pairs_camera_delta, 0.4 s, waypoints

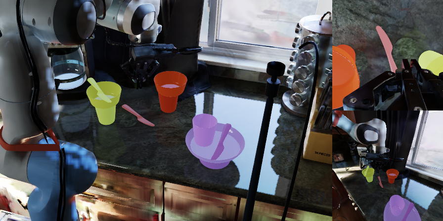R -93 -87 1359, -10 82 57, -91 15 -38, 8. Camera 889, 0 -81 -59

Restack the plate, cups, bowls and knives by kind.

position x=+140 y=+40 z=-51 rotation rx=-3.5 ry=-1.2 rz=+9.6 grip=+10
